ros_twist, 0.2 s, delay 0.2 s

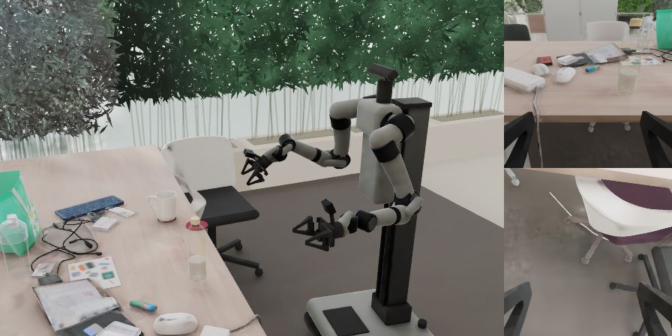R 528 -277 96, 74 -11 -67, 3 -98 19, 89. L 520 446 168, 99 11 0, 11 -99 -1, 89. Base. Camera 1030 1816 929, -23 -91 -34, -97 24 0

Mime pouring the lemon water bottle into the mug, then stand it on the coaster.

right_twist: {linear: {x: 0.000, y: 0.000, z: 0.000}, angular: {x: 0.00, y: 0.00, z: 0.00}}
right_gripper: {position: 0.089}
left_twist: {linear: {x: 0.000, y: 0.000, z: 0.000}, angular: {x: 0.00, y: 0.00, z: 0.00}}
left_gripper: {position: 0.089}
cmd_vel: {linear: {x: 0.046, y: 0.006}, angular: {z: -0.05}}
